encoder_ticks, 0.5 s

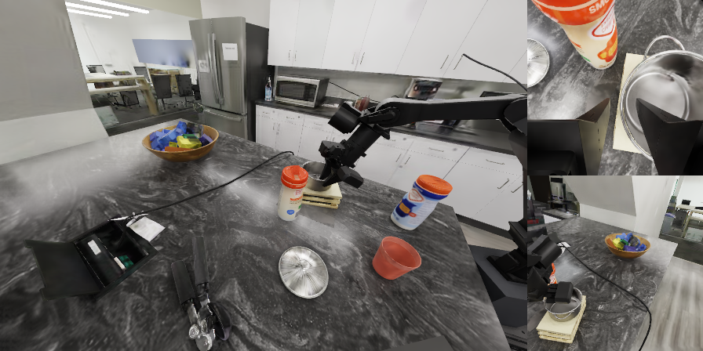R joints -19 124 111 -55 -12 -26, 491 -133 115, 42 8 -91, 16 -99 -1, 30. Camera 625 318 428, 12 -81 -58, -98 -17 4
1829,3457,3315,1417,1910,1752,30

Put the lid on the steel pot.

1826,3429,3339,1370,1906,1751,50
